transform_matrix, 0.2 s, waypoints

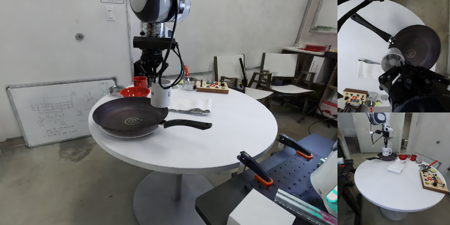R 597 175 181, 1 4 -100, 47 88 4, 6. Camera -18 480 402, 75 -47 -45, -52 -85 2
matrix: -0.882 0.472 0.007 0.597 0.472 0.881 0.040 0.175 0.013 0.039 -0.999 0.181; gripper: 0.006

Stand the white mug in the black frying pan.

matrix: -0.864 0.504 0.002 0.609 0.504 0.864 0.003 0.218 0.000 0.003 -1.000 0.165; gripper: 0.000
